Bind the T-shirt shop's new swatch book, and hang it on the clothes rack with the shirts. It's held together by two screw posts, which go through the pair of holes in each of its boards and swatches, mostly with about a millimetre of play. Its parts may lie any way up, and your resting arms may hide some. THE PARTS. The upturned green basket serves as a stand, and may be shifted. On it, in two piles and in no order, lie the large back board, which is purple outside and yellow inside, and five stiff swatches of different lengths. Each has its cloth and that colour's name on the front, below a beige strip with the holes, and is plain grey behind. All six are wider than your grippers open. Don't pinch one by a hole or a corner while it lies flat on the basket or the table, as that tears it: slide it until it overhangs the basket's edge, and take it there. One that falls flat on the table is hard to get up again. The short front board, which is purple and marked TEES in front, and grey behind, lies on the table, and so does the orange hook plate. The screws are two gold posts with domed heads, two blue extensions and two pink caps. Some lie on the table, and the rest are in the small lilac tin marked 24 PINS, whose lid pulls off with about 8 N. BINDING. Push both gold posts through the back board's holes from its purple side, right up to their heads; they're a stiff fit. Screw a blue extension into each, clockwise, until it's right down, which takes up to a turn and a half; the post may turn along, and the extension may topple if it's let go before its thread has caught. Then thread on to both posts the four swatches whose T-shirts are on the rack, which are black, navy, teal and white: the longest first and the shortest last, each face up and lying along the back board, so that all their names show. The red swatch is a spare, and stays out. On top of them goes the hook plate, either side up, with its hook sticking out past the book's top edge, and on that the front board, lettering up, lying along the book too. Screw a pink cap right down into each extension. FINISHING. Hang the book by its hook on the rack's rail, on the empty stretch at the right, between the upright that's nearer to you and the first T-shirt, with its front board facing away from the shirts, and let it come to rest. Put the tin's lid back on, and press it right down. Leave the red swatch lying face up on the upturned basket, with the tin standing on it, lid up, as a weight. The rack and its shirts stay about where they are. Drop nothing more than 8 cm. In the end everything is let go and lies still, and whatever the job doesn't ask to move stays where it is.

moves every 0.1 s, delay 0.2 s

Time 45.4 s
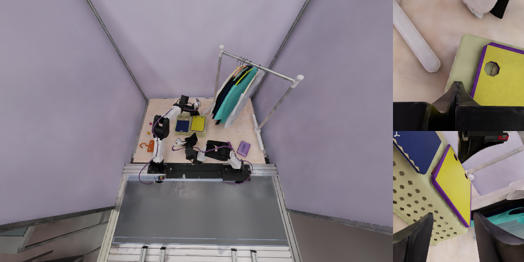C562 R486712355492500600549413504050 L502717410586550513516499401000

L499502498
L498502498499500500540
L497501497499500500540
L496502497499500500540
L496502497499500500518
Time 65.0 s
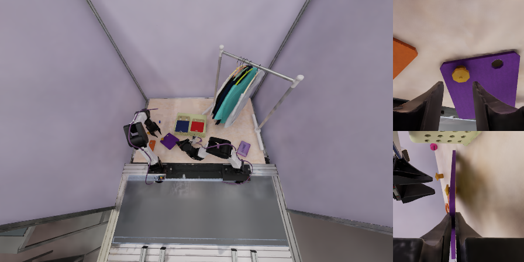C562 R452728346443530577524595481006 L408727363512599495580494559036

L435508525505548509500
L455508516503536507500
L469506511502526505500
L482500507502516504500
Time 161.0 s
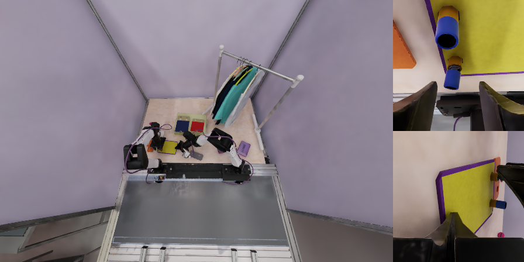C562 R448737331420544459448415511000 L414731329494600495600506495051

R504507499499501496500 L497497512508415502500
R504507499498501496500 L497497510508415502500
R504507499499501496500 L496497508508415503500
R504507499499501496500 L497499503507416502500
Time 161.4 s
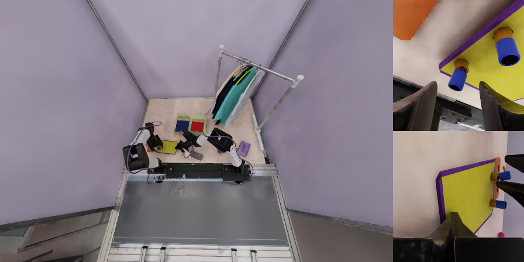C562 R448737331420544459448415511000 L414731330496600496574506567051

R504508499498501496500 L498500499505416501500
R504507499498501496500 L498501498504420501500
R504507499499501496500 L498501498504424501500
R504507499499501496500 L497501499503437500500
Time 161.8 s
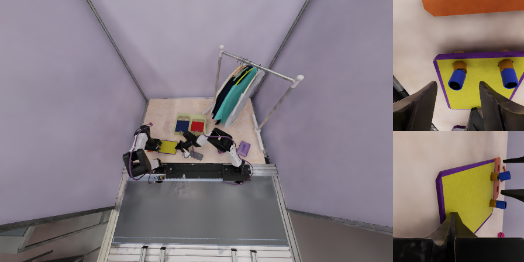C562 R448737331420544459448415511000 L414731331496600500505500600051

R504508499498501496500 L497501499503448500500
R504507499499501496500 L496502499501465500500
R504507499498501496500 L496502498500478501500
R504507499499501496500 L496503498499488501500
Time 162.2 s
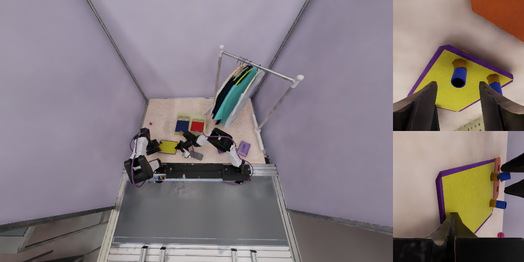C562 R448737331420544459448415511000 L414730331495600502451496587051

R504507499499501496500 L497502498499493501500
R504507499498501496500 L497503497499495501500
R504507499498501496500 L497502497499496501500
R504507499499501496500 L498502497499497501500
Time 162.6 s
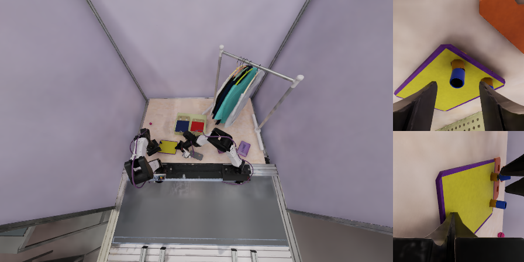C562 R448737331420544459448415511000 L414730332496600502441496580051

R504507499499501496500 L498501498
R504507499498501496500 L498501498
R504507499498501496500 L498501499
R504507499499501496500 L498500499
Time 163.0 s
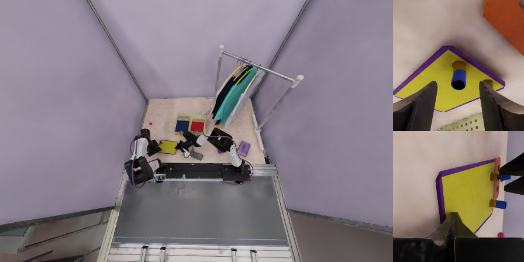C562 R448737331420544459448415511000 L414731331496600501438497579051

R504507499499501496500 L498500499
R504507499499501496500
R504507499498501496500
R504507499499501496500
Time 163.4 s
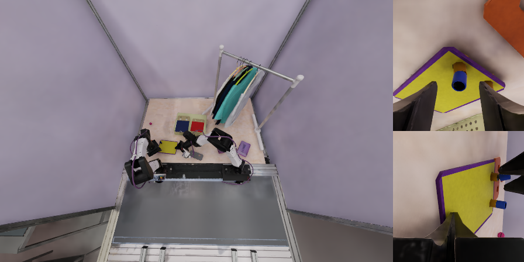C562 R448737331420544459448415511000 L414731331495600501438496579051

R504507499499501496500
R504507499498501496500
R504507499498501496500 L500500502501502498500
R504507499499501496500 L501499503503503496500
R504507499499501496500 L501499503507504492500
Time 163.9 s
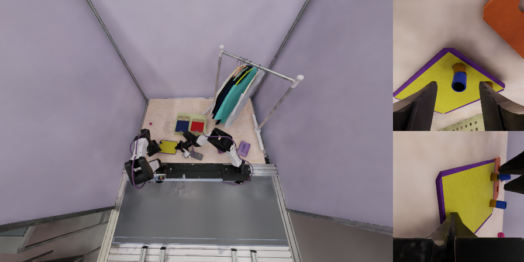C562 R448737331420544459448415511000 L414731331495600500438496578051

R504507499499501496500 L503500504510505488500
R504507499498501496500 L503500504513504486500
R504507499498501496500 L503500506514505485500
R504507499499501496500 L504499507513505488500
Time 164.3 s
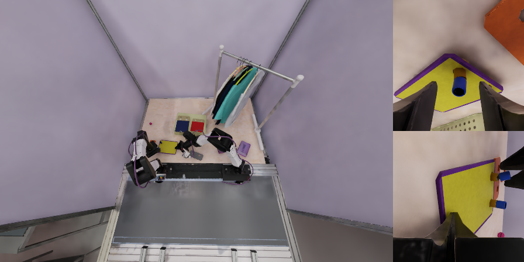C562 R448737331420544459448415511000 L412731329500600503436498577051

R504507499499501496500 L505498508511506490500
R504507499498501496500 L506498509508506493500
R504507499498501496500 L505498510507505496500
R504507499499501496500 L504498509505504497460
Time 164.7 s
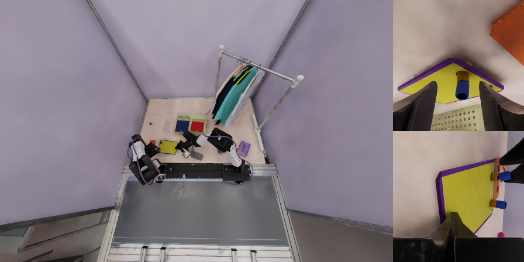C562 R448737331420544459448415511000 L412732328510599510436499577051

R504507499499501496500 L503499508505503498460
R504507499498501496500 L503499508504502498460
R504507499498501496500 L502499507504502498482
R504507499499501496500 L503499506503501498483
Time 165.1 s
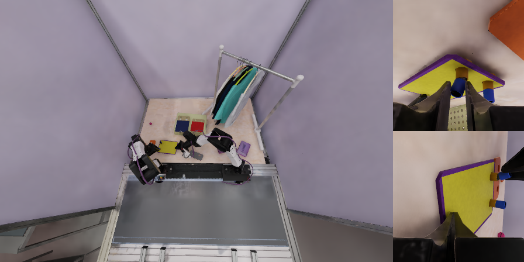C562 R448737331420544459448415511000 L412731329512599512438498578018

R504507499499501496500 L502499506503501498483
R504507499499501496500 L501499504501499500490
R504507499498501496500 L501500502499498502490
R504507499498501496500 L501500501495497505490
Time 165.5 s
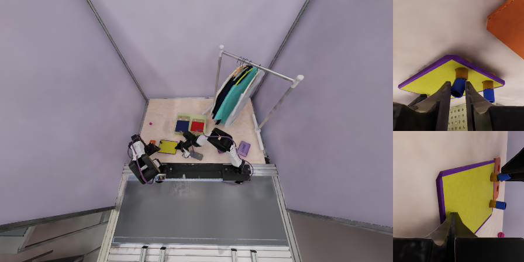C562 R448737332420544460448415511000 L412732329513598513439498579018

R504507499499501496500 L500500499492497509490
R503507499499501496500 L500500499490498512490
R503507498499501496500 L500500499489498513490
R503507498499501496500 L500500498490503512490
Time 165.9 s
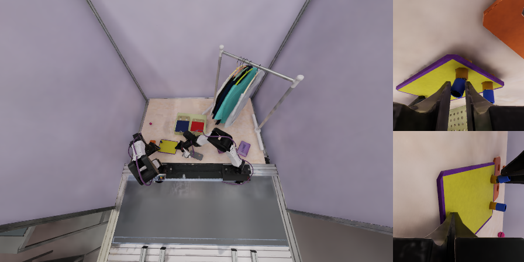C562 R448737332420544460448415512000 L413731331508599511439496579018

R503507498499501496500 L500500497490508511490
R503507498499501496500 L498501497492528508490
R503507498499501496500 L497501497493548507490
R503508498499501496500 L498502497493565505490
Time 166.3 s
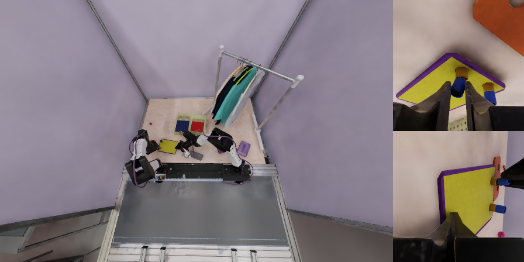C562 R448737332420544460448415512000 L413731332497600505446494584018

R503507498499501496500 L499502496492576504490
R503507498499501496500 L500502496492582504490
R503507498499501496500 L501502495491585503490
R503507498499501496500 L502502494491586502490
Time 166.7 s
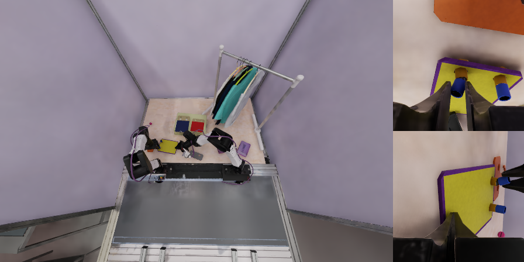C562 R448737332420544460448415512000 L412731333494600503497497600018

R503507498499501496500 L503503493491586502490
R503507498499501496500 L503503492490586502490
R503507498499501496500 L504503490489586502490
R503507498499501496500 L504503489488585502490
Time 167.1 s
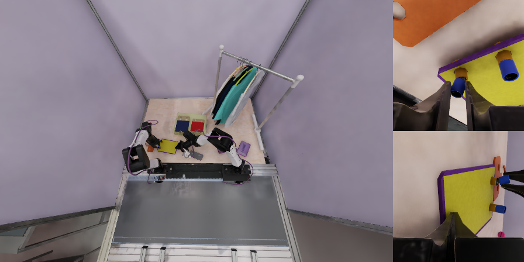C562 R448737332420544460448415512000 L412731335493600505570502571018

R503507498499501496500 L503504488488585503490
R503507498499501496500 L503504486487584503490
R503507498499501496500 L502504484487584503490
R503507498499501496500 L501504483487584504490
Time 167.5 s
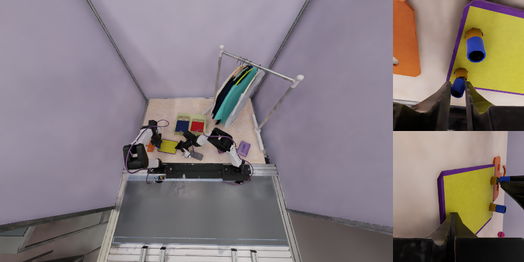C562 R448737332420544460448415512000 L413731337493600507600507497018

R503507498499501496500 L499504482487584504490
R503507498499501496500 L498504481487584505490
R503507498499501496500 L497504480487584505490
R503507498499501496500 L495505481488580506490
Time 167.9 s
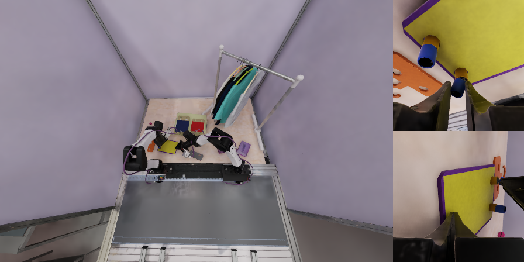C562 R448737332420544460448415512000 L416731337496600506567508426018

R503507498499501496500 L494505481489576506490
R503507498499501496500 L492504483490562506490
R503507498499501496500 L492504484491550506490
R503507498499501496500 L492504485492533506490
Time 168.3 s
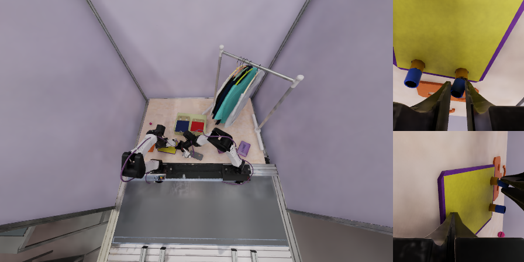C562 R448737332420544460448415512000 L417731336498600506498506400018

R503507498499501496500 L492504486493519506490
R503507498499501496500 L491503486493509505490
R503507498499501496500 L491503487494504505490
R503507498499501496500 L491503487494502505490
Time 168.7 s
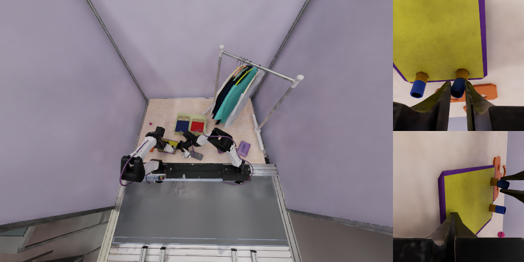C562 R448737332420544460448415512000 L417731335498600505465504406018

R503507498499501496500 L491503487494501505490
R503507498499501496500 L491503487495500505490
R503507498499501496500 L491503487495499505490
R503507498499501496500 L492503487495499504490
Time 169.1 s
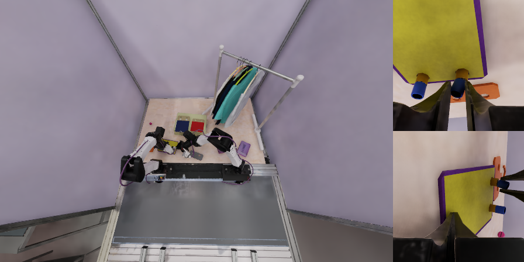C562 R448737332420544460448415512000 L417731335498600505462503408018

R503507498499501496500 L492503488495498504490
R503507498499501496500 L492503488495498504490
R503507498499501496500 L492503487495498504490
R503507498499501496500 L492503488495498504490
R503507498499501496500 L492503488495498504490
R503507498499501496500 L492503487495498504490
R503507498499501496500 L492503488495498504490
R503507498499501496500 L493502490495498504490
R503507498499501496500 L494502493495498504490
R503507498499501496500 L496501495495498504490
R503507498499501496500 L496500497496498504490
R503507498499501496500 L496499498497498504535
R503507498499501496500 L496499497497498504535
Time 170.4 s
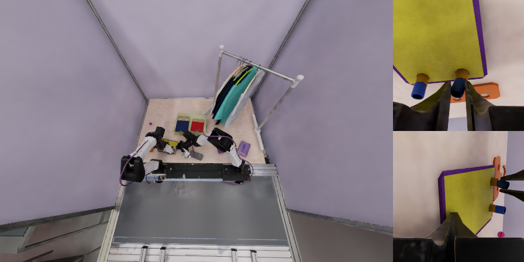C562 R448737332420544460448415512000 L417731335497600504461503408018

R503507498499501496500 L496500497498498503531
R503507498499501496500 L496496500500498503500
R503507498499501496500 L497495501501498503500
R503507498499501496500 L497495501501498503500
